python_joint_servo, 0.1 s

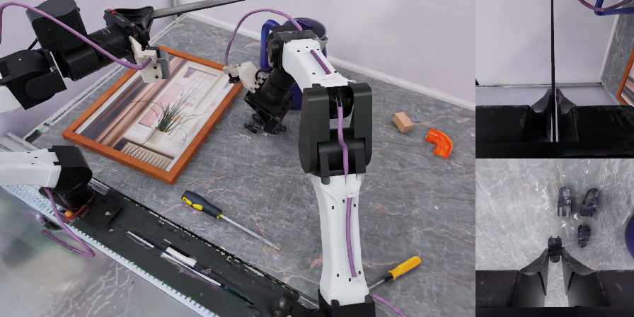R joints 37 136 124 -65 -15 -51, 377 14 61, -1 34 -94, 100 1 -1, 19. L joints -27 34 38 -5 -10 90, 275 240 341, 96 -29 -1, -1 0 -100, 5. Camera -205 -227 716, 54 31 -78, 50 -87 0
right.servo_j([0.654, 2.382, 2.160, -1.141, -0.269, -0.888])
right.gripper.move(0.019)
left.servo_j([-0.468, 0.587, 0.665, -0.086, -0.179, 1.570])
left.gripper.move(0.005)

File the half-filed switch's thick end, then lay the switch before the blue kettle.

right.servo_j([0.655, 2.381, 2.160, -1.153, -0.265, -0.883])
right.gripper.move(0.000)
left.servo_j([-0.473, 0.583, 0.665, -0.085, -0.185, 1.576])
left.gripper.move(0.000)
